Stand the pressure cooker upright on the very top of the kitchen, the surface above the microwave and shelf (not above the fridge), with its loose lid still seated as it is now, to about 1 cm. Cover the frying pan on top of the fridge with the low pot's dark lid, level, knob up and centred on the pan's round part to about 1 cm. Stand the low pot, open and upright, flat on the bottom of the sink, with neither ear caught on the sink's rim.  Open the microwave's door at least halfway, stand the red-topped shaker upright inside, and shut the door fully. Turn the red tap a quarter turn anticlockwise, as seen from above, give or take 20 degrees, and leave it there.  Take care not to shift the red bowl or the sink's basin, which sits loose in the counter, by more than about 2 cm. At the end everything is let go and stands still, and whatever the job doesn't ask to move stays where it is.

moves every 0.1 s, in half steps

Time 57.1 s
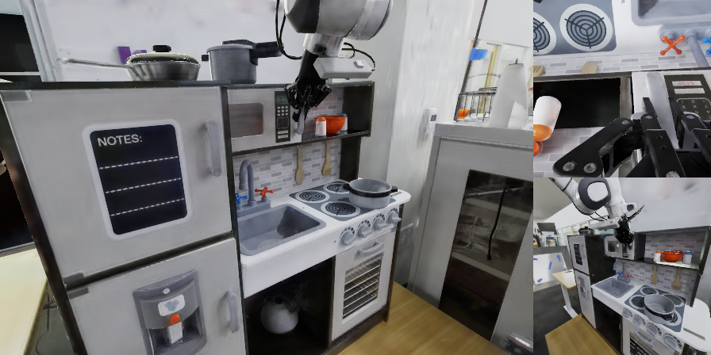C518 R520518428477588542412499453018e573428295

R518502458502520499490
R520502445503528497490
R521502438503532497490
R521502430504534499490
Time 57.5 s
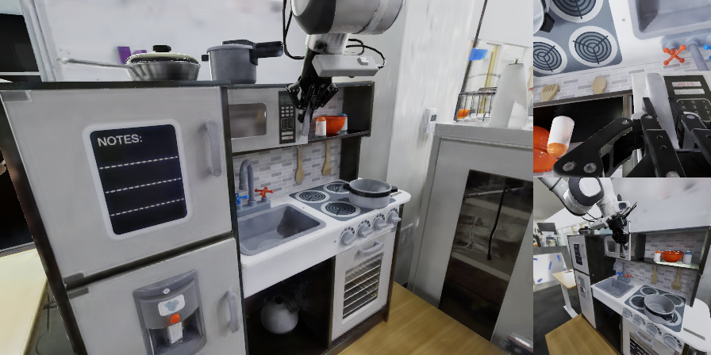C518 R523518421482588543407499464018e575425290

R518502427504534501490
R515500419506538500490
R511500414506540500490
R507500407504542501490
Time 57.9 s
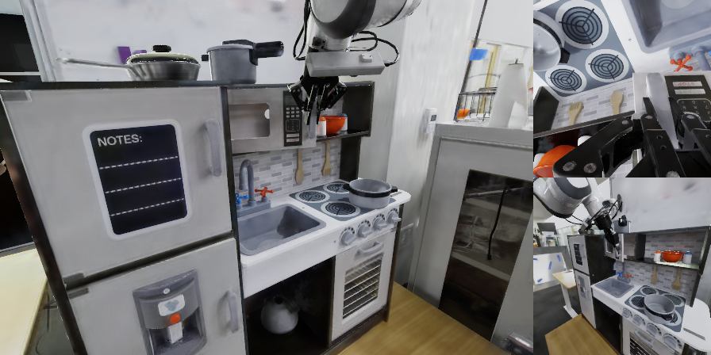C518 R526518408493588547401500485018e581422281

R503500402503544501490
R500500430503532501490
R495500430502532499490
R492500425502536499490
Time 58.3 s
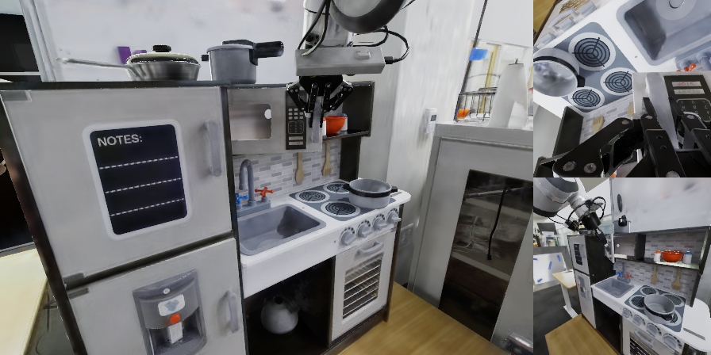C518 R526518396501588548400499504018e587420275

R493500441503530497490
R487500435504532499490
R483500432504536499490
R486500446503528497490
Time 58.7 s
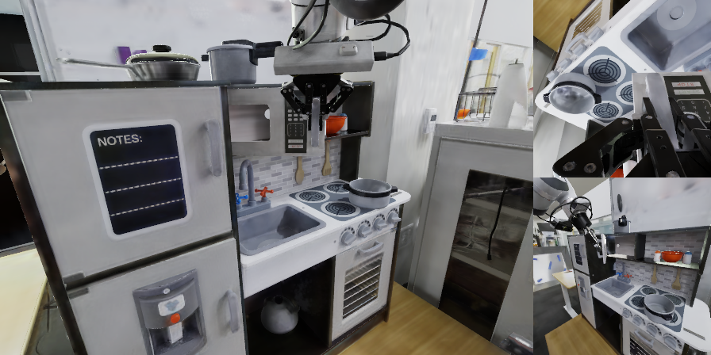C518 R523519385509588546402499521018e589419270

R478500442503532497490
R475498437503536497490
R480498452505530496490
R474498448505532496490
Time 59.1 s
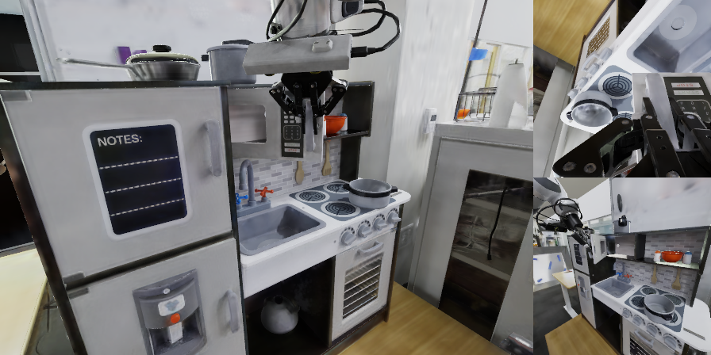C518 R519519374516588544407498537018e589419268

R469498445503536497490
R476498460503530497490
R468498456501534496490
R462498449501540496490
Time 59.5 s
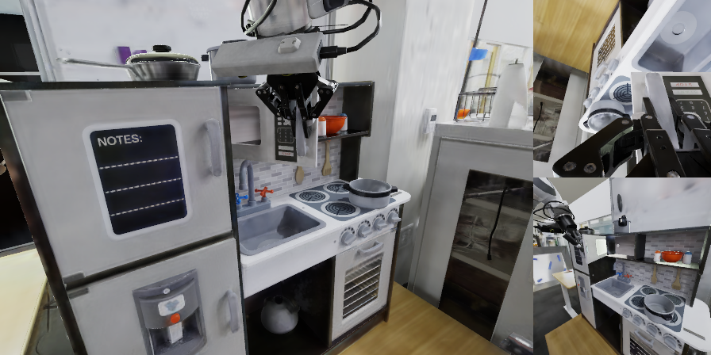C518 R514519366522587543413497550018e587419267

R470498460499536496490
R466498461499536496490
R467498465499534496490
R468498467499534496490
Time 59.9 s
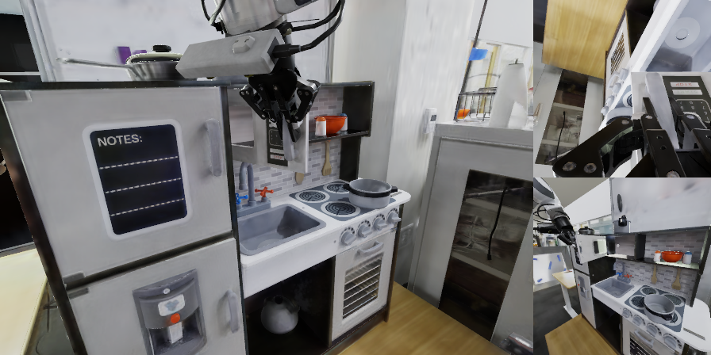C518 R508519359528587540421497562018e583419268

R469498470499532496490
R473498475499530496490
R477498480497526497490
R480498485497524497490
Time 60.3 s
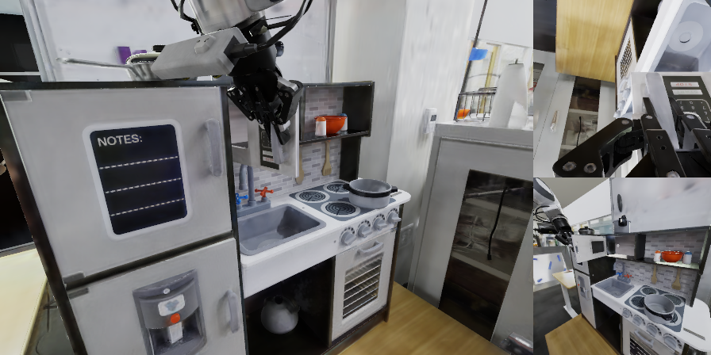C518 R504519355532587537428497569018e579420270

R484498489497522497490
R489498491499518496490
R489498491499516496490
R487498492499516496490
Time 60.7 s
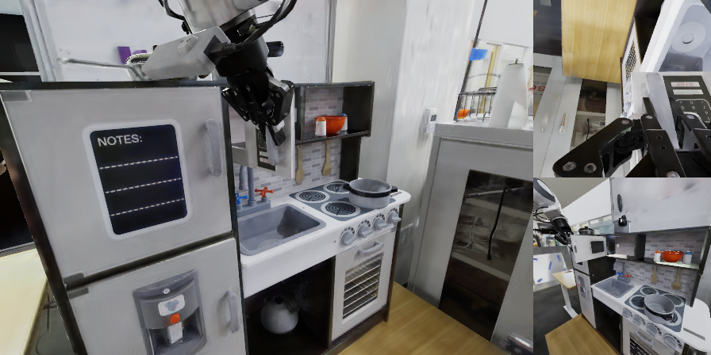C518 R502519353533587535431497573018e577420271

R484498491499518496490
R487498492499516496490
R492498494499514496490
R495498497497510497490
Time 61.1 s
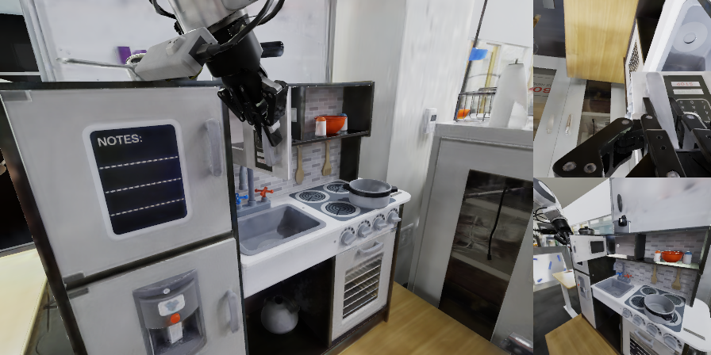C518 R501519352535587534434497575018e575421271

R496498499497510497490
R497498499497510497490
R497498499497508497490
R497498499499508496490
R497498499499508496490
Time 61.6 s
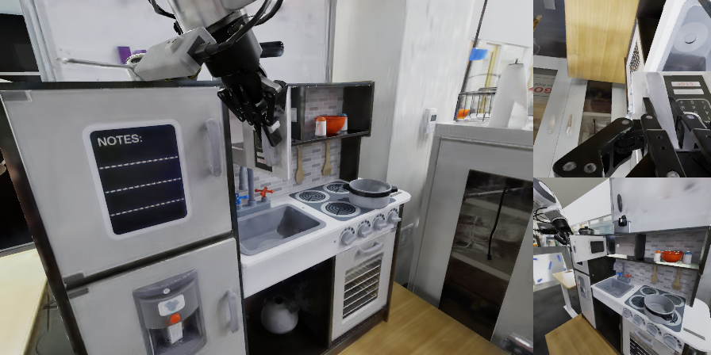C518 R501519352535587534434497575018e575421272

R497498499499508496527
R497498499499508496527
R497498499499508496526
R489496504500506500518
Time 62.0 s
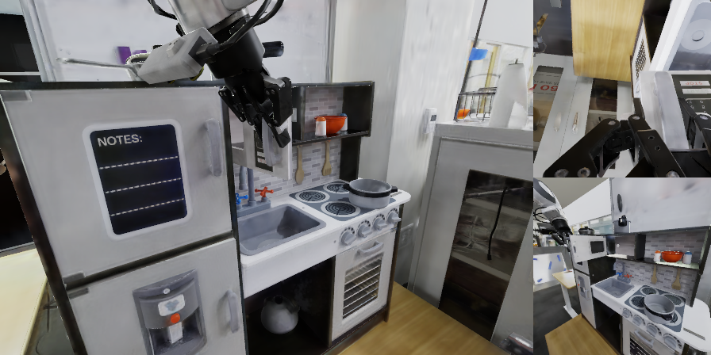C518 R502519351538587532436499577040e575421272

R482496508501504502509
R482496510
R489500510
R494502508
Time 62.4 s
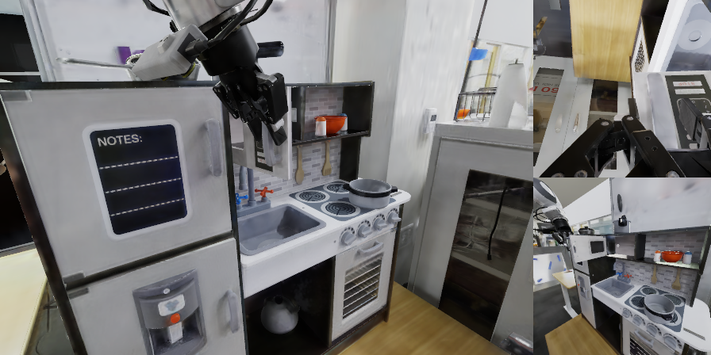C518 R500519352538587532437499578044e573421272

R497502505
hold
hold
hold
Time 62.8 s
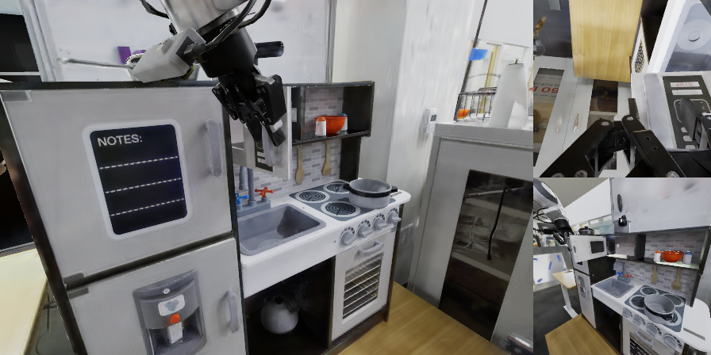C518 R500519352538587532437499578044e573421273

R491480486493492504500
R479460475489484510500
R465434463482472515500
R459412455477464518500
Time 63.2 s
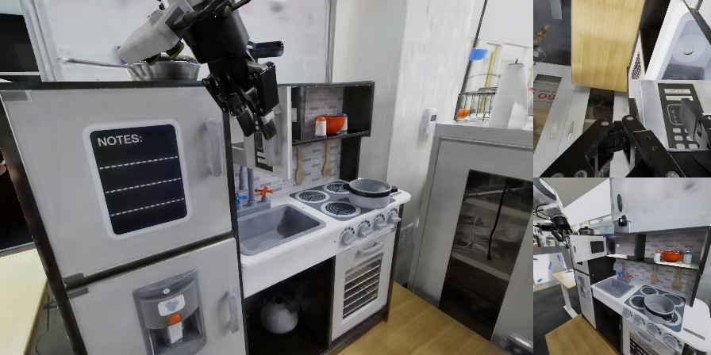C518 R496516350533590529434500575044e574421272

R468400467475460519500
R478396480475458519500
R500400513475458519500
R516406537475458519500
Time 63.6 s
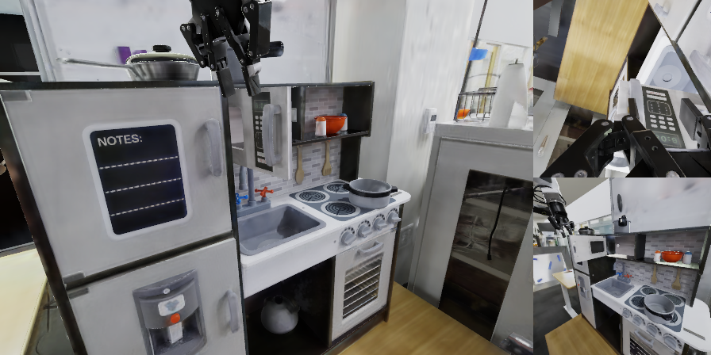C518 R490500346516597520419501559044e580420269

R534426563477458514500
R544444576482456510500
R539466567487464506500
R541484566492464503500
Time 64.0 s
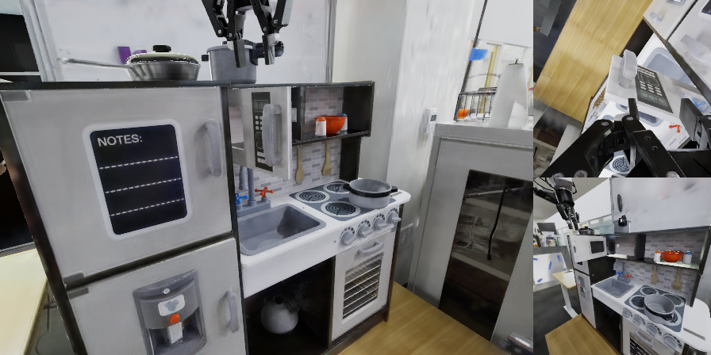C518 R496491356507599514409500542044e583420270

R542494568494464502500
R541500571496464501500
R542504581496464501500
R542506589499464503500
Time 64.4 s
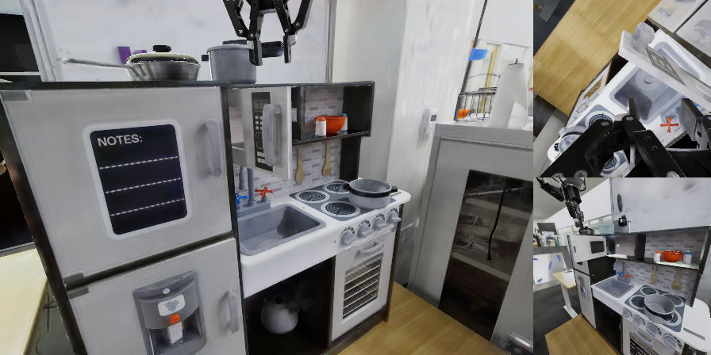C518 R503490365505599511403502526044e583420272

R541510592501464502500
R541514596505466503500
R539516599508466504500
R539518599509466503500
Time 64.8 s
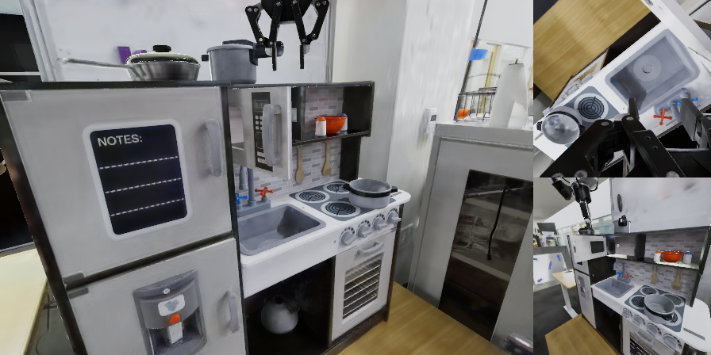C518 R510491378502599512401501510044e582420275

R527514575509476503500
R527516575511478503500
R529518579516476503500
R536522589518474504500
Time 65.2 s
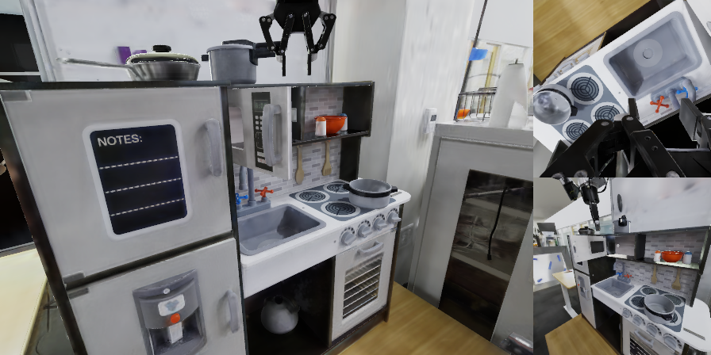C518 R515493388499599516400500499044e581421277

R532520570516480503500
R534526569518482503500
R534530571522480503500
R540536582527478506500
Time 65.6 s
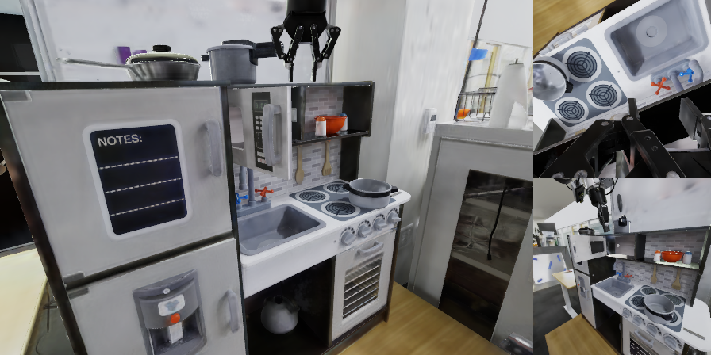C518 R518495397497597523400498492044e581421279

R536530562520482504500
R538534563522484503500
R535534566527482504500
R538538576531482504500
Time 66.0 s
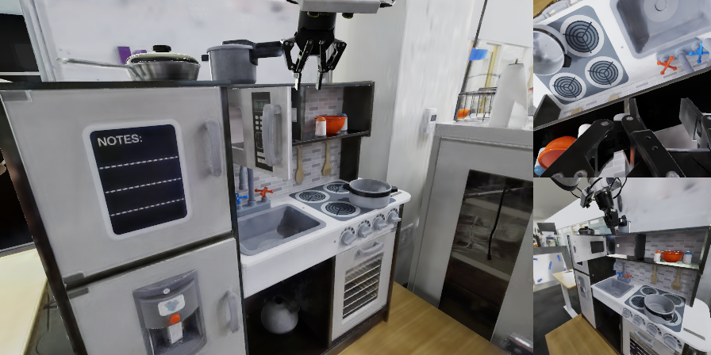C518 R524500409492594534401497484044e581422281

R544542580531480504500
R546544582534480506500
R544542582534480506500
R544542582534482506500
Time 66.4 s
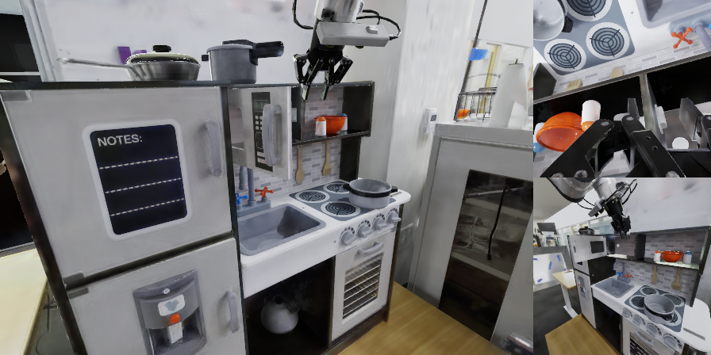C518 R529504421486588546403497477044e580423284

R544540580535484503500
R542540581535486503500
R544540580539494502500
R541538577540500501500
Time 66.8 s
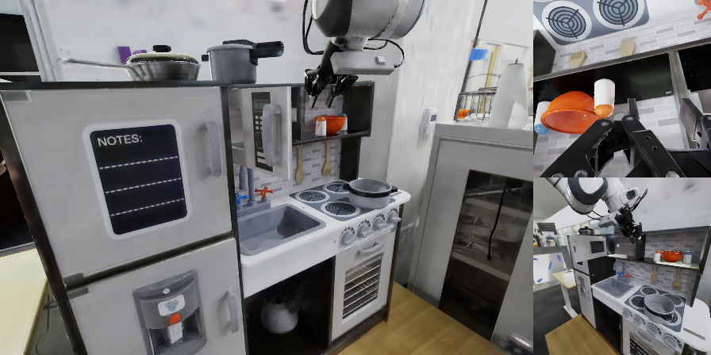C518 R536510435481577560404498473044e577426292

R534534563536504501500
R528530552532508502500
R525522542530510501500
R523516537528510501500
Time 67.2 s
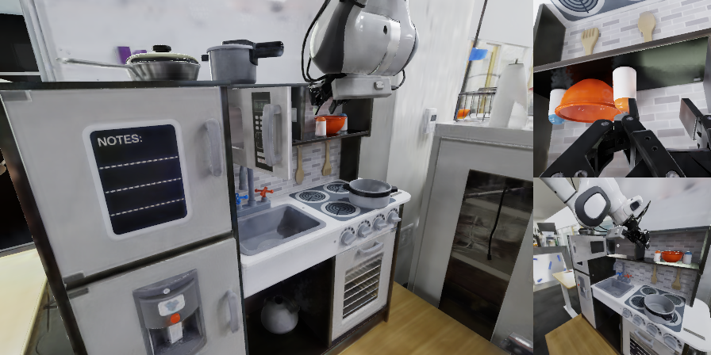C518 R539515443483568571403499477044e573429298

R520514527523508501500
R518512523520510502500
R515508520518510503500
R515504518517510501500
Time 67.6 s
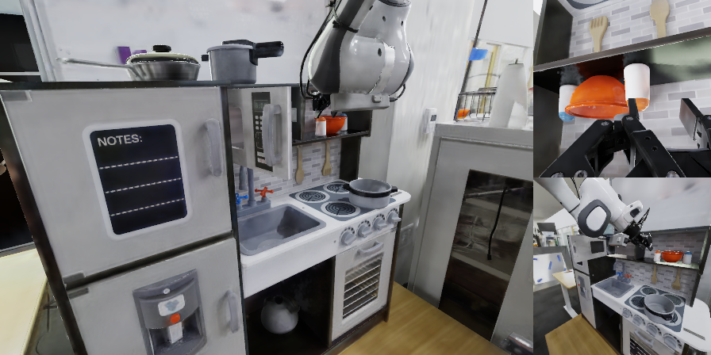C518 R542517447486561578402500482044e570432303

R510502518515510501500
R508502518515510501500
R507502521517510501500
R508502516513508500500
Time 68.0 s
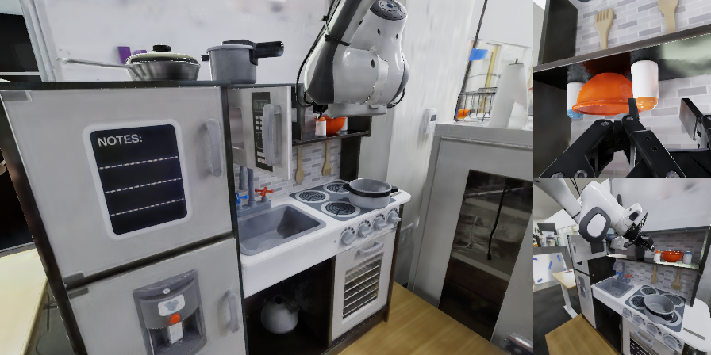C518 R543518449490556582401500488044e566435305

R506500511510504499500
R503498508508502499500
R504494505506502500500
R505494503506500500500
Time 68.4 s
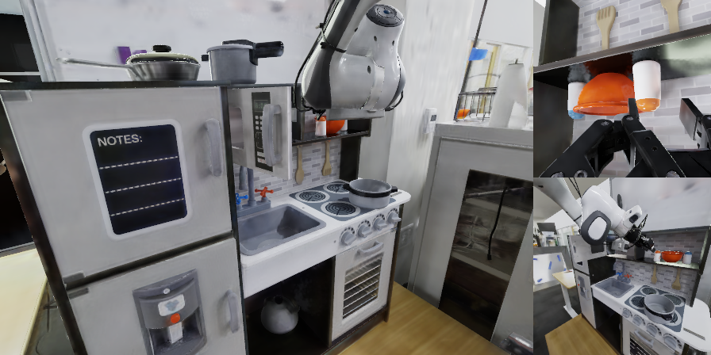C518 R543519450491555583401500489044e565436306

R504494501506500498500
R504498499
R504500499
hold
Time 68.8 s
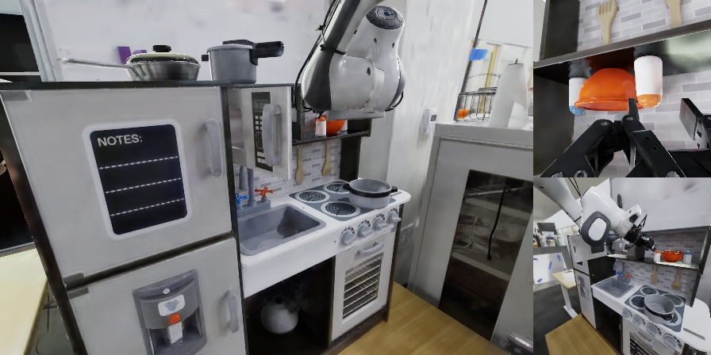C518 R543518451491553584401500490044e565436306

hold
hold
hold
R501500496
R501500496
R501500497
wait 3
R499510511
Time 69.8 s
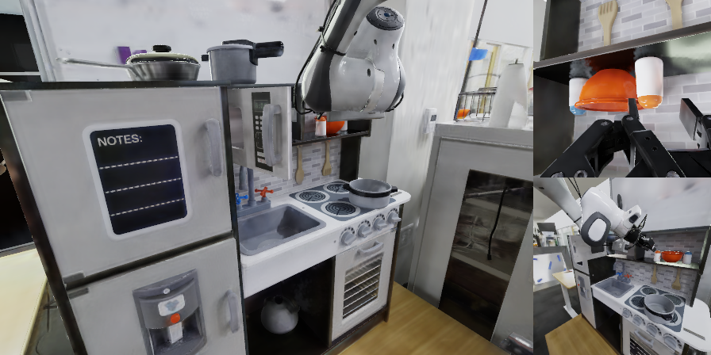C518 R544518451492553584401501490044e565437306

R497522522
R497532535
R492538545
R490534552
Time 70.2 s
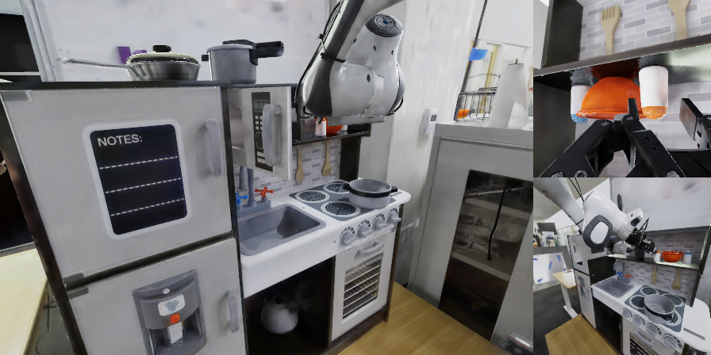C518 R545522453492554584401502490044e564439309

R487530551
R486524547
R484518541
R484516539
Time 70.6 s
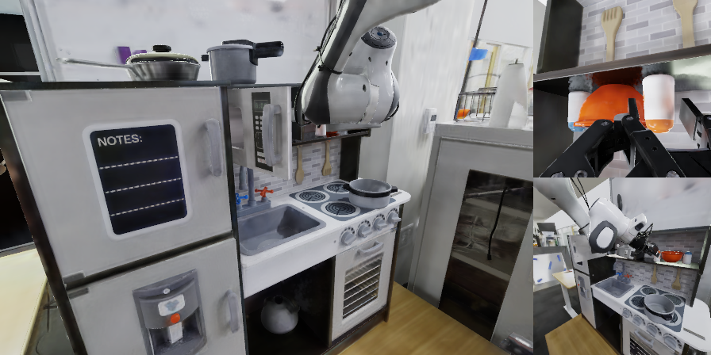C518 R544525457493554584401503489044e564442313

R485514537
R485514532
R487514530
R488514527
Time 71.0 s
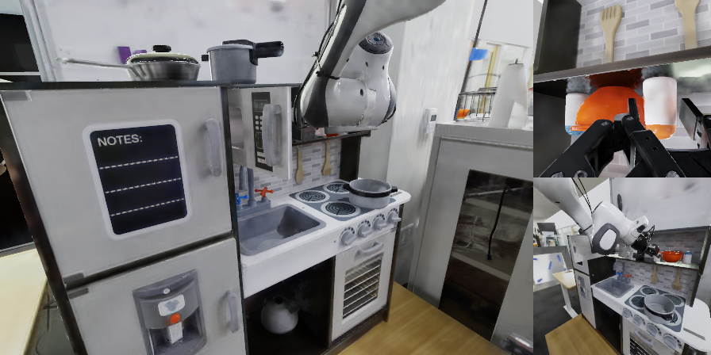C518 R544527459493554584401503489044e563444315

R487510525
R488508521
R487506519
R489506516
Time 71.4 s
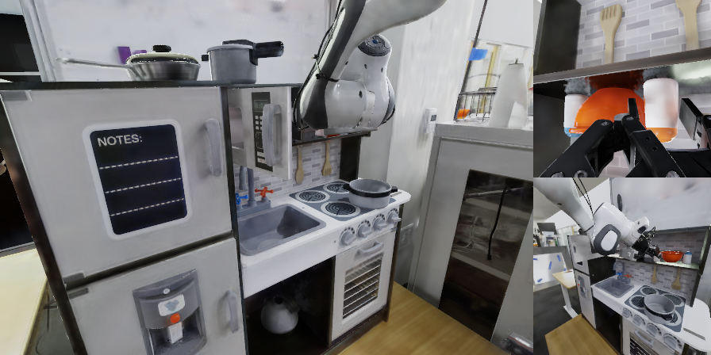C518 R544527460493554584401503489044e563445315

R489506516
R489506516
R492506513
R495504510
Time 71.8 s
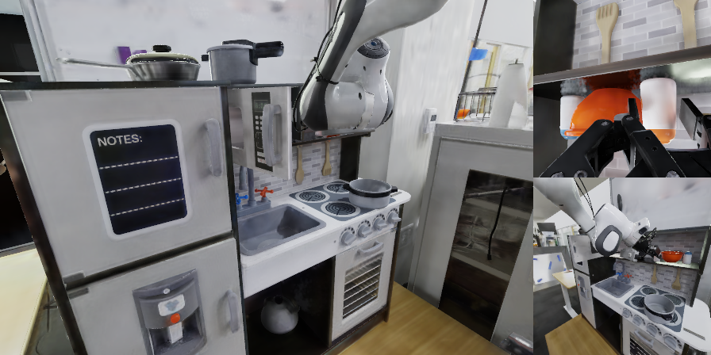C518 R543528461492553584401501489044e563446316

R496502506
hold
hold
hold
